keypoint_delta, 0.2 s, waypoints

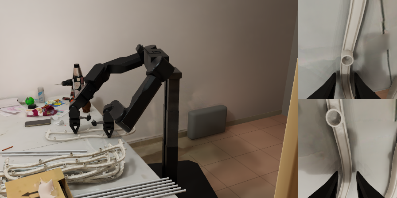R -480 889 1825, -2 100 0, 21 0 -98, 29. L -253 891 1771, 0 100 1, -11 0 99, 29. Base. Camera 910, 0 34 94, 100 0 0

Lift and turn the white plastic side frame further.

R500500501499500504500500495 L499500500499499504501499495 B500500500
